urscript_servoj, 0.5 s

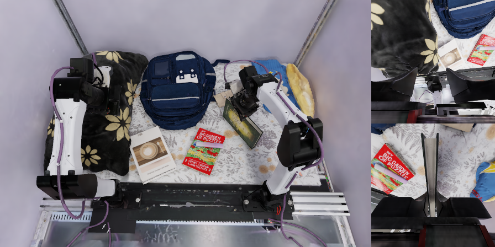R joints 14 100 86 -63 -4 -19, 330 -218 129, 21 13 -97, 56 -83 1, 17. L joints 3 77 96 -80 6 7, 258 308 278, 48 -5 -87, -11 -99 0, 82. Camera -186 4 946, 51 2 -86, 2 -100 -2
servoj([0.2515, 1.7372, 1.4924, -1.0989, -0.0761, -0.3309]) # right
rq_move(204) # right
servoj([0.0492, 1.3483, 1.6706, -1.4034, 0.1068, 0.1265]) # left
rq_move(13) # left

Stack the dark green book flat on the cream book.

servoj([0.2486, 1.7458, 1.5017, -1.1016, -0.0857, -0.3216]) # right
rq_move(255) # right
servoj([0.0597, 1.3369, 1.7039, -1.3449, 0.0909, 0.1119]) # left
rq_move(14) # left
